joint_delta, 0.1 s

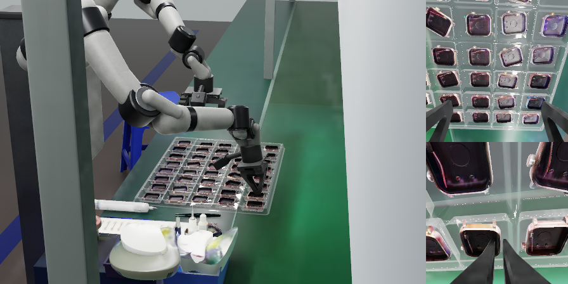R joints -37 13 -54 -75 -71 -32 -70, 481 14 19, 19 -4 -98, 13 99 -1, 8. L joints -54 74 -75 -141 -6 57 -58, 300 187 155, -1 1 -100, -100 -1 1, 89. Camera 633 -1735 830, -15 92 -36, 99 16 0

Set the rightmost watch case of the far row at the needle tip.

R492512501478519499485501
